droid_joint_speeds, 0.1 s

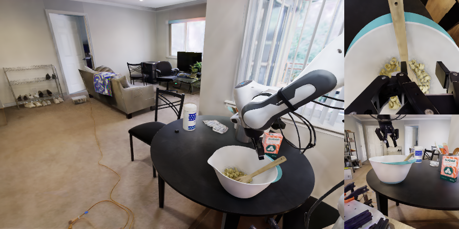R joints 5 -15 1 -150 -24 123 -40, 374 -34 239, -12 -36 -92, -89 45 -6, 45. Camera -98 523 706, 87 -26 -41, -29 -96 1

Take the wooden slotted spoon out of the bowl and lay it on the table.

[-0.01, 0.17, -0.02, 0.05, -0.08, 0.03, -0.11, 0.48]
